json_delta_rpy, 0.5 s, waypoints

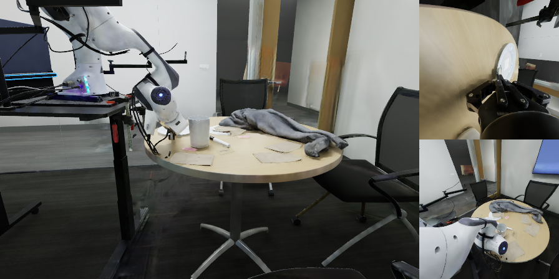R 405 -79 25, -4 79 -61, -3 61 79, 5. Camera 618 -1175 332, -4 95 -29, 100 4 0

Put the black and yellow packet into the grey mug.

{"arm": {"position": {"x": -1.3, "y": 0.5, "z": 17.4}, "rotation": {"roll": -0.6, "pitch": 0.2, "yaw": 0.2}, "grip": 0.00}}
